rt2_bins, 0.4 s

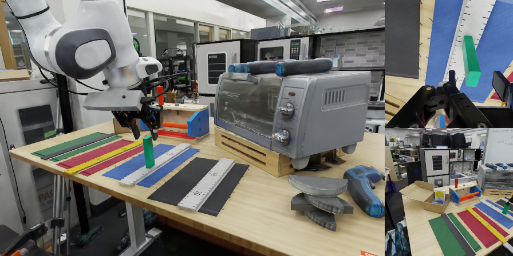R 458 51 104, 35 9 -93, -24 97 0, 48. Camera -16 -410 305, 81 52 -28, 53 -85 -5

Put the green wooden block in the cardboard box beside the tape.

0 128 128 122 128 128 128 110
